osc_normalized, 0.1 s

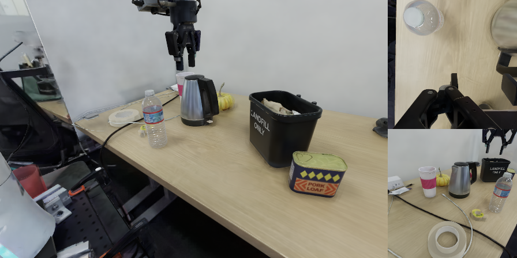R 508 69 255, -3 2 -100, 97 26 -2, 60. Camera 121 -400 356, 57 67 -47, 74 -67 -6

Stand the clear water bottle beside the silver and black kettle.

[-0.060, 0.032, -0.001, -0.002, -0.001, 0.005, -0.35]
